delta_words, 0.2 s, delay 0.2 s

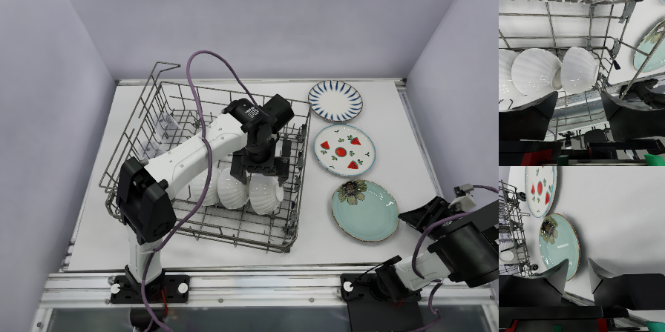R 457 810 296, -33 60 73, 75 63 -18, 41. L 34 691 359, 17 98 12, 98 -15 -15, 88. Camera 856, 0 87 50, 100 0 0

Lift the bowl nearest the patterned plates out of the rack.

R left 16 up 2 near 5 tipnear 1 tipleft 5 open 1 L right 1 up 3 away 1 tipaway 1 open 1
